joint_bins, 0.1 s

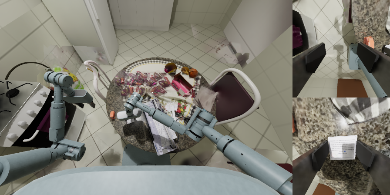R joints 157 -109 -151 -57 33 87 48, 421 127 23, 13 13 -98, 24 -97 -10, 61. L joints -120 -89 102 -118 -5 129 -15, 473 410 152, 2 0 -100, 0 -100 0, 73. Base. Head 0 60. Camera 173 -1 792, 50 0 -87, 0 -100 0

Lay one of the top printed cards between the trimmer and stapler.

128 128 128 128 128 127 128 168 128 128 128 128 128 128 128 208 128 128 128 128 128
